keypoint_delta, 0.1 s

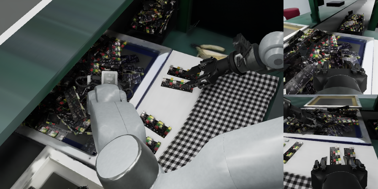R 141 847 763, -74 64 21, 27 0 96, 54. L -82 855 781, 1 54 84, 100 2 -2, 49. Camera 889, 0 77 64, 100 0 0

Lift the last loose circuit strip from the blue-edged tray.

R500500500499500496501500504 L500505502504500500495500500
